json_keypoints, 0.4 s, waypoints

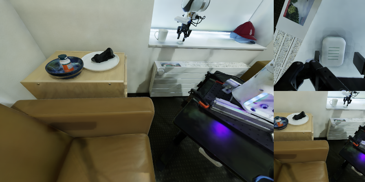R 592 -444 32, 0 0 -100, 97 -24 0, 64. Camera 157 572 353, 47 -50 -72, -69 -73 5
{"arm": {"points": [591.5, -444.3, 152.4, 551.3, -434.2, 32.2, 632.8, -454.7, 32.6]}}

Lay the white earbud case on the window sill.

{"arm": {"points": [557.6, -418.5, 232.0, 505.5, -405.6, 112.5, 607.3, -431.2, 111.5]}}
